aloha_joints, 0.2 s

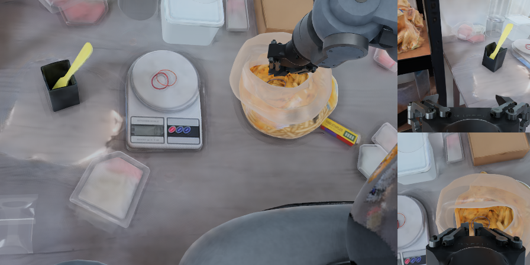R joints -145 -45 108 113 161 -8 76, 458 -141 138, 26 -3 -96, -19 -98 -2, 9. L joints 97 -70 -88 -114 -10 29 71, 300 446 108, 75 -32 -58, -38 -93 2, 103. Camera 6 195 853, 40 -22 -89, -8 -98 20
[1.687, -1.218, -1.534, -1.986, -0.167, 0.504, 1.244, 1.00, -2.539, -0.779, 1.886, 1.978, 2.803, -0.148, 1.333, 0.09]

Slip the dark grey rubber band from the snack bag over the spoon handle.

[1.687, -1.218, -1.534, -1.986, -0.167, 0.504, 1.244, 1.00, -2.551, -0.811, 1.879, 1.938, 2.828, -0.139, 1.353, 0.08]
